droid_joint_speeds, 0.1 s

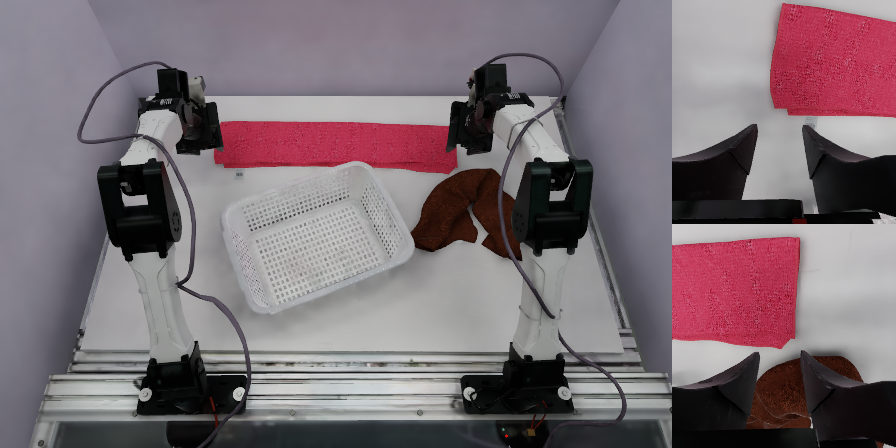R joints 3 133 115 -41 -3 10, 547 -257 76, 50 9 -86, -6 -99 -14, 46. L joints 5 131 111 -37 6 -4, 549 337 77, 55 -5 -84, 9 -99 12, 48. Camera -166 32 953, 50 0 -87, 0 -100 0

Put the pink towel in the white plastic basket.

[-0.02, 0.01, -0.15, 0.34, 0.00, -0.14, 0.45, 0.00, 0.01, -0.10, 0.23, -0.02, 0.12, 0.45]
